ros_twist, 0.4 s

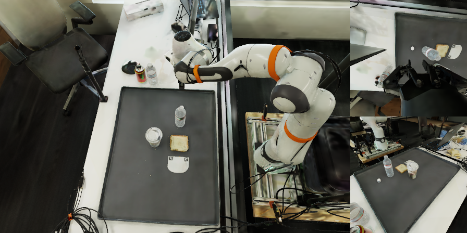R 492 -306 257, -1 0 -100, -9 100 0, 45. Camera 473 392 1272, 3 -45 -89, -100 -6 -1

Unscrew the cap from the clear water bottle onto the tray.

finished: true
